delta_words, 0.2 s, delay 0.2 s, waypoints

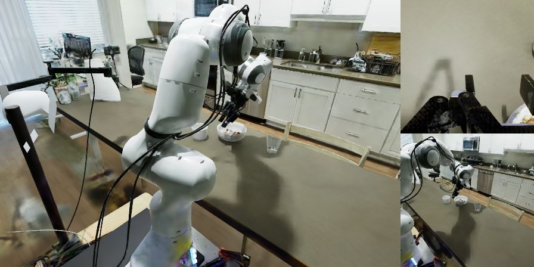R 107 477 993, -53 85 -5, -19 -6 98, 50. Camera 640, 0 48 88, 100 0 0

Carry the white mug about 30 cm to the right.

R left 38 down 19 away 48 tipnear 3 cw 7 tipleft 7 open 1
